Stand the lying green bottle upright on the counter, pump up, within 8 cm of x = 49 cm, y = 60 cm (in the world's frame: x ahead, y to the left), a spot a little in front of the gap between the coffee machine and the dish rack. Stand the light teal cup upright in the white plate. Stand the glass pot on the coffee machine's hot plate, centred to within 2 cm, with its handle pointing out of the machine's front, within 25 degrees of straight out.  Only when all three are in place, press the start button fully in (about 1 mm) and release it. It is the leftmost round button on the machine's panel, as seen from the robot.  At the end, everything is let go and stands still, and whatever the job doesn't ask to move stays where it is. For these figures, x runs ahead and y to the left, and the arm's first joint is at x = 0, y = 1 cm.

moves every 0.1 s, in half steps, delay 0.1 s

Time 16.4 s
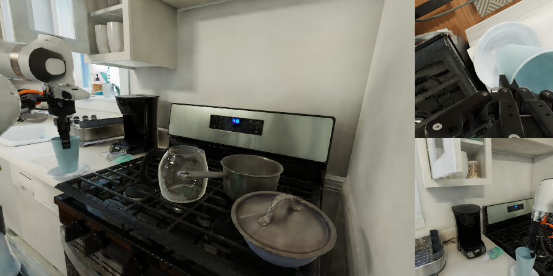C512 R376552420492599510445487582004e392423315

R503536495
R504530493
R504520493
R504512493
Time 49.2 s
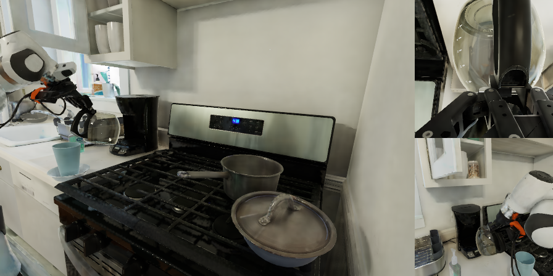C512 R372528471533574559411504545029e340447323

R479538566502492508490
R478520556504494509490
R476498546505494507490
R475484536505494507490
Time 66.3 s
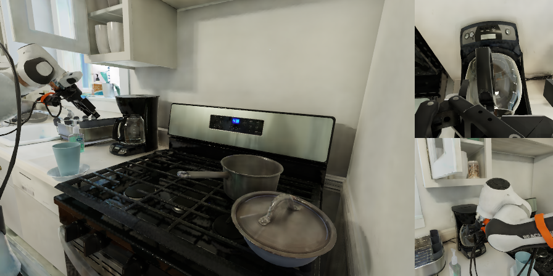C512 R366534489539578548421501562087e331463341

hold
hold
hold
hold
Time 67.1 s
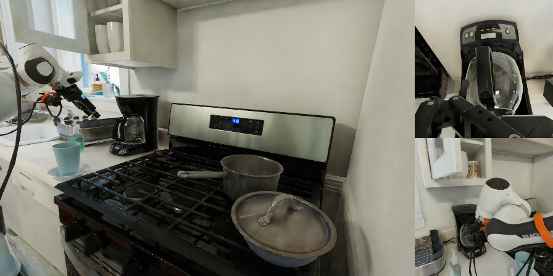C512 R366534489539578548422501562087e331463341

hold
hold
hold
hold
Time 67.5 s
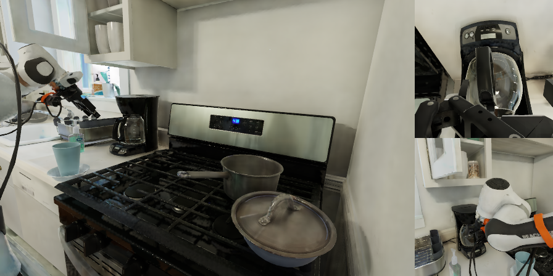C512 R366534489539578548422501562087e331463341

hold
hold
hold
hold
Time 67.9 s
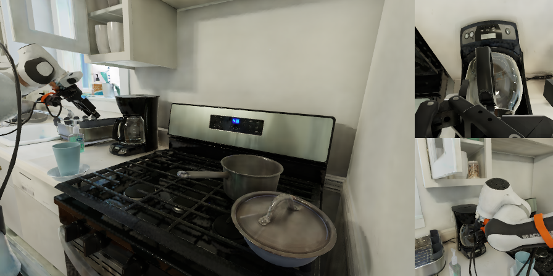C512 R366534489539578548422501562087e331463341

done
